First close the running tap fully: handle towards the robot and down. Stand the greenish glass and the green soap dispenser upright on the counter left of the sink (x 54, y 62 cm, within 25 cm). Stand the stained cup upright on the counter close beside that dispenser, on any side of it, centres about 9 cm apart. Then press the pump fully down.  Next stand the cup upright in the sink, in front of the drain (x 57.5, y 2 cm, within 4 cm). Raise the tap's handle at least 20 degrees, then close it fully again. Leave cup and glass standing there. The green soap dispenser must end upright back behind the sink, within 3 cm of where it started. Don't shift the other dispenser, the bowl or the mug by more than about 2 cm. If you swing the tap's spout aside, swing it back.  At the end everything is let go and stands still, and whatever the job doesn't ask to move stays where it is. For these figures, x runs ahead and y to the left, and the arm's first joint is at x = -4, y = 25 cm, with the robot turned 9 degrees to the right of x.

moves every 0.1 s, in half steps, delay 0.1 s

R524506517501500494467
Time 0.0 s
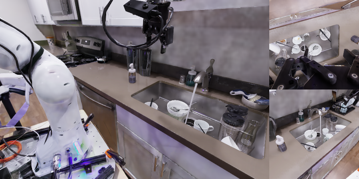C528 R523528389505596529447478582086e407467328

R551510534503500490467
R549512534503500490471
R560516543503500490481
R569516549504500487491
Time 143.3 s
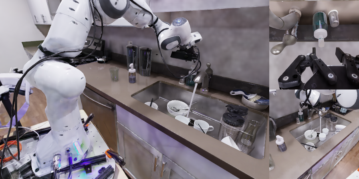C528 R603564478550572548430500572055e472488398

hold
hold
hold
hold
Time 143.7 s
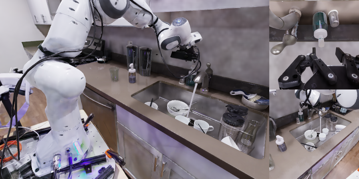C528 R603564478550572548430500572055e472488398

done
